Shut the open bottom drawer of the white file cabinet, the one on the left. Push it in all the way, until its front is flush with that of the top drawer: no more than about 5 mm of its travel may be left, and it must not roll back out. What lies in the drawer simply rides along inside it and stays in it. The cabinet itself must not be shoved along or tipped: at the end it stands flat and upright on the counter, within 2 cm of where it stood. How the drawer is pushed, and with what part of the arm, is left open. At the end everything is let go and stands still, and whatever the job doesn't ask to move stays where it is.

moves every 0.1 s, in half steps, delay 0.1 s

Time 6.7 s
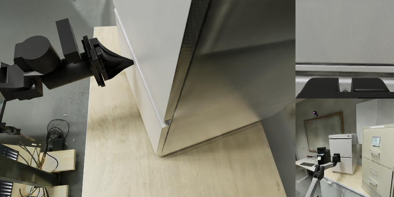C563 R493607330594495533533499406000

R514586511497500518500
R514586511497500518500
R514586511495500516500
R495580504495500516500
R477576498497500518500
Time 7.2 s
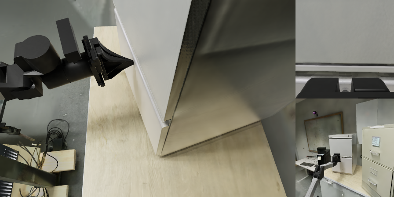C563 R493607330594495533533499406000

R453572489497500518540
R439534484497500510540
R439466481501500496540
R452414484504500481540
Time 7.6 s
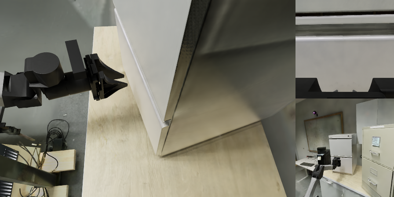C563 R485627328593513533533502406038

R464402485505500476527
R471426488504500481517
R476460489501500488500
R479486492
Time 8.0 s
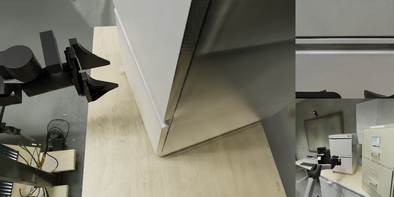C563 R479615327594504533533501406075

R482494491
R482486491
R480474490
R480466490502500491500
